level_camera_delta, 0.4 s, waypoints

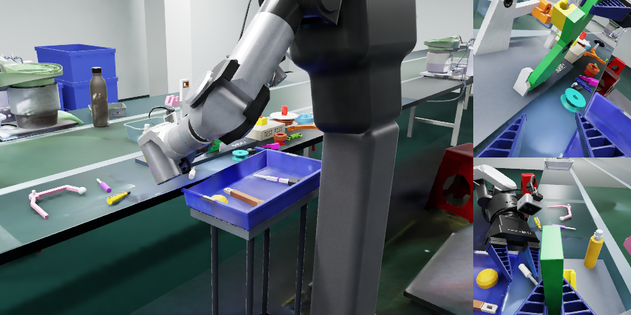R -76 296 1335, -66 25 -71, -74 -7 66, 12. L -95 399 1239, 29 18 94, 85 -49 -17, 55. Camera 473, 0 33 94, 100 -1 0

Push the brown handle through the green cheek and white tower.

R495500505497500496488 L500500500500500500501
